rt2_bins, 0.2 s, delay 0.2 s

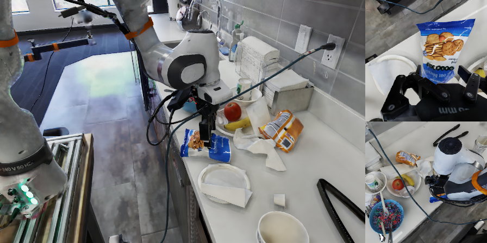R 514 58 67, 9 -5 -99, 48 87 0, 89. Camera 299 -532 564, 17 81 -56, 97 -23 -3

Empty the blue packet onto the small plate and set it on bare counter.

0 129 128 121 128 128 128 0
